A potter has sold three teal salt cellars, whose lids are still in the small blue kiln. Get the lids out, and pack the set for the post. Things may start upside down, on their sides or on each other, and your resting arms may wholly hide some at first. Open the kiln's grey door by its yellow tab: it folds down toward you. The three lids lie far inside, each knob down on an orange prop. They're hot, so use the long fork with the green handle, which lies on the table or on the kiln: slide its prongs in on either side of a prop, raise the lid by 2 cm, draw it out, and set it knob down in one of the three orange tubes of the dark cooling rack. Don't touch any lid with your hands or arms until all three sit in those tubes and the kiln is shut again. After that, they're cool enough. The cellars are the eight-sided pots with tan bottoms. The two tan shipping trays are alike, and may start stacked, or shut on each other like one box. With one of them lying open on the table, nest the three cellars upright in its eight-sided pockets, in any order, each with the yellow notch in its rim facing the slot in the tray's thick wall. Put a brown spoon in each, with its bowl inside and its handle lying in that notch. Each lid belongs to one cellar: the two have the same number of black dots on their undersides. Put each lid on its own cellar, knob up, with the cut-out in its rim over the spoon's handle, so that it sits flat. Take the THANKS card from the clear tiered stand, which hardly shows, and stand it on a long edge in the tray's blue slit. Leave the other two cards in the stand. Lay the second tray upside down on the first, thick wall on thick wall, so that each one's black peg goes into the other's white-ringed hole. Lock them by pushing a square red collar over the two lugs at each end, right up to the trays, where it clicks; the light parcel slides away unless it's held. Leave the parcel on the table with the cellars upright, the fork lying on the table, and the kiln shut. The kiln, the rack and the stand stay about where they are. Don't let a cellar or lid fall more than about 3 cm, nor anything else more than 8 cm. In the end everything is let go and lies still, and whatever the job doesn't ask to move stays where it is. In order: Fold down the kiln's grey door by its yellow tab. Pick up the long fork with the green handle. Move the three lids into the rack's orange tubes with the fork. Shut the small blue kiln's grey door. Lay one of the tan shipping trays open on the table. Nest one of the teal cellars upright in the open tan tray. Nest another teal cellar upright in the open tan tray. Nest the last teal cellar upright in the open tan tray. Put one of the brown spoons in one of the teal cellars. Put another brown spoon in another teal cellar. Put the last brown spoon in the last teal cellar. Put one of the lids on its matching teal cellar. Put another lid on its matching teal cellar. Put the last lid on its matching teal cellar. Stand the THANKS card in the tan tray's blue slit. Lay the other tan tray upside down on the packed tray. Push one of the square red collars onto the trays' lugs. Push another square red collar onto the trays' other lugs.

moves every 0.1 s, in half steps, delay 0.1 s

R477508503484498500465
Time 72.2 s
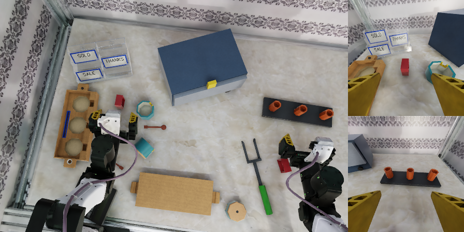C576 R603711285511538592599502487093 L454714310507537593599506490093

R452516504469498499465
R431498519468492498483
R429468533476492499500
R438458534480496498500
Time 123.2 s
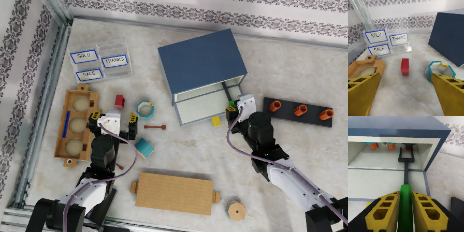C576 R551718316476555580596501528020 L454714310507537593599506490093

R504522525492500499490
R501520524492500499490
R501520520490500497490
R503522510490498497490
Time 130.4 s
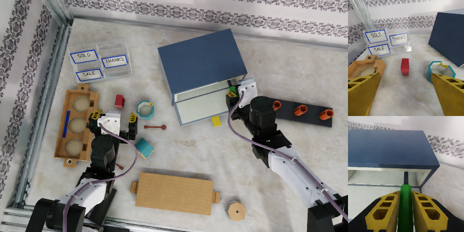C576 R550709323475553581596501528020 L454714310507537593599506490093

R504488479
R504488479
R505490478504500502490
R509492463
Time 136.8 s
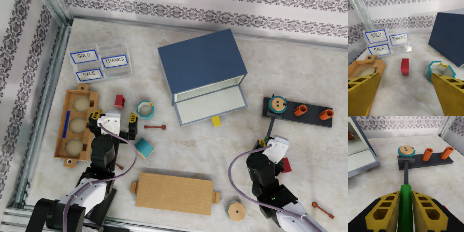C576 R576717282532557576593498463020 L454714310507537593599506490093

R498504497
R498504497
R498504497
R498504497
R498504497
R499504498
R500504497
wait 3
R499504483500504500490
R498508466500506500490
R491510441498508501490
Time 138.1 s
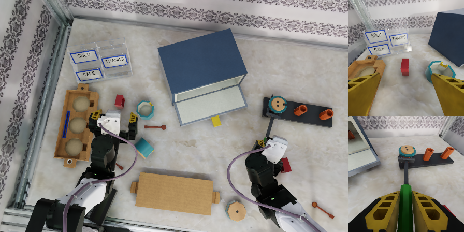C576 R574718281532556576593497463020 L454714310507537593599506490093

R491512421498510501490
R486502414500510503490
R483494414501508504490
R492486425500500503490
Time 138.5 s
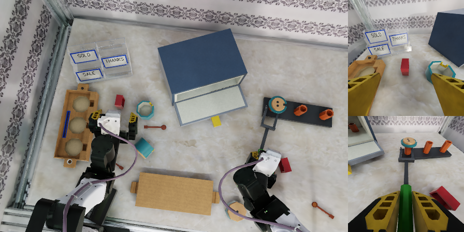C576 R568719271531557576593498464020 L454714310507537593599506490093

R504482433497494500490
R517478444496490498490
R517476451495486497490
R514478453493480495490
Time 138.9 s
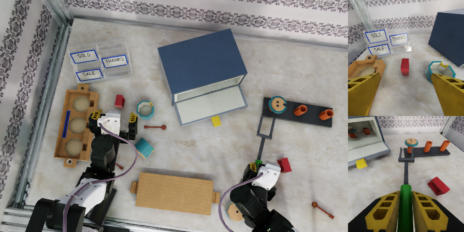C576 R567714263525555579595501469020 L454714310507537593599506490093

R508482455491474492490
R497484464489464493490
R489486470489456493490
R478484485492448493490
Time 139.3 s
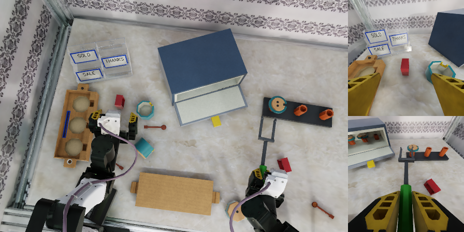C576 R566707259515554583598501482020 L454714310507537593599506490093

R469482499493442495490
R467480513498438497490
R461472521503434500490
R451470538509436505490
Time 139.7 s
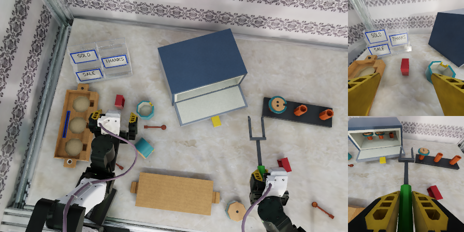C576 R565704261497557582600498504020 L454714310507537593599506490093

R444470552513440507490
R442478562512448509490
R444476565512456509490
R445464572516464510490
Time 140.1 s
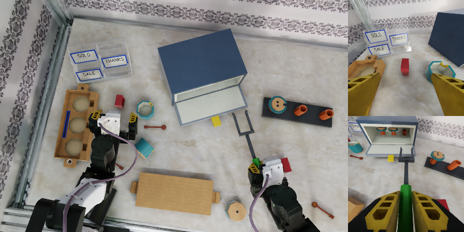C576 R561709267482561577597498524020 L454714310507537593599506490093

R447456575520470512490
R457454559520476512490
R463460550517482512490
R466464544516486510490
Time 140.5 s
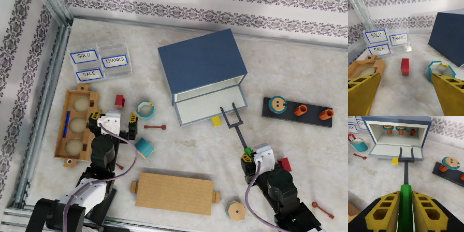C576 R557709274475560576595498532020 L454714310507537593599506490093

R469468548514488512490
R473470540513490510490
R474468535513490510490
R475468533513490510490
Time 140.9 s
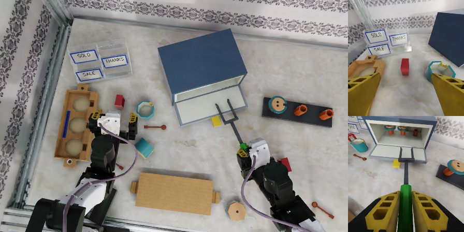C576 R555711278474560576594498534020 L454714310507537593599506490093

R474470531510490510490
R475472530510490510490
R474472528510490510490
R474472525510490510490
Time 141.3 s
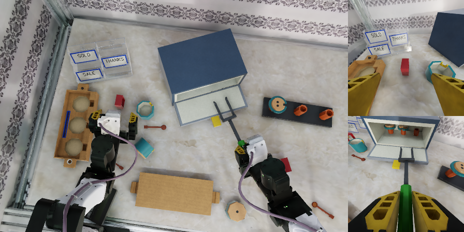C576 R554712280474561575594498534020 L454714310507537593599506490093

R476468521510490510490
R481464521510492510490
R482464519511492511490
R482466516510492510490
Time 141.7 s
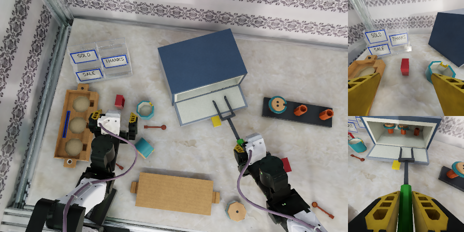C576 R553712281474561575594498534020 L454714310507537593599506490093

R484468515510492510490
R483470514509492508490
R487478510508494507490
R495488507505496503490
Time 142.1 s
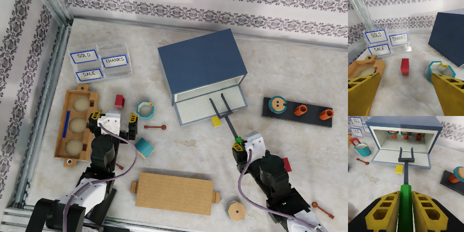C576 R551709283469557576593501537020 L454714310507537593599506490093

R501496502
R503500500
R504502499
R504502499
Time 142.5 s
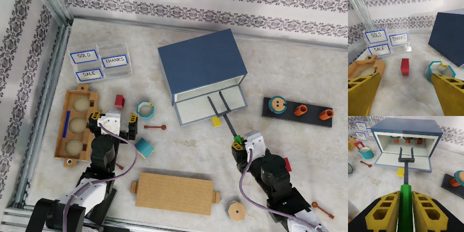C576 R550708283468556576592501539020 L454714310507537593599506490093

R504502499
R503502498
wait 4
R497504510
R495504522
R490506536
R488504546500502500490
